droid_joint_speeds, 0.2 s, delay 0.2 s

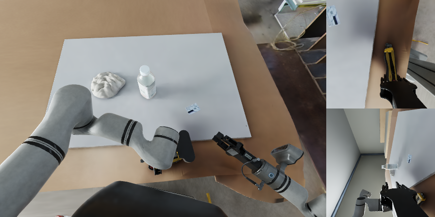R joints -2 85 -118 -68 -19 -70 141, 306 -145 182, 47 88 0, 0 0 -100, 34. L joints -73 -107 145 92 112 89 152, 198 53 24, -4 10 -99, -92 -38 0, 43. Camera 132 7 721, 41 9 -91, 21 -98 0

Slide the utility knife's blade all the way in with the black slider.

[0.00, 0.00, 0.00, 0.00, 0.00, 0.00, 0.00, 0.45, 0.00, 0.00, 0.00, 0.00, 0.01, 0.01, -0.03, 0.09]
